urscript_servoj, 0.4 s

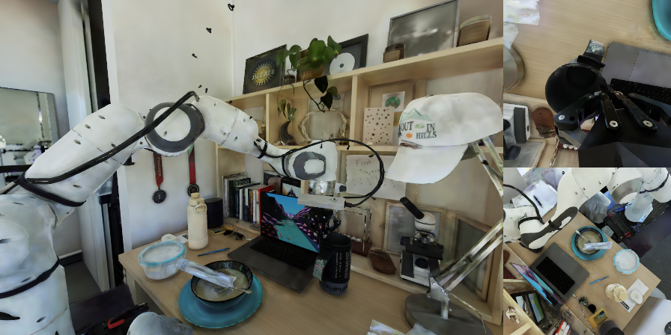R joints -8 44 -12 -73 8 116 -43, 715 -209 162, 0 -1 -100, -36 93 -1, 7. Camera 95 -559 500, 65 75 -12, 75 -66 -1
servoj([-0.1422, 0.7595, -0.2040, -1.2761, 0.1479, 2.0287, -0.7537])
rq_move(234)

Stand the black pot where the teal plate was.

servoj([-0.1389, 0.7514, -0.2053, -1.2860, 0.1519, 2.0248, -0.7527])
rq_move(254)
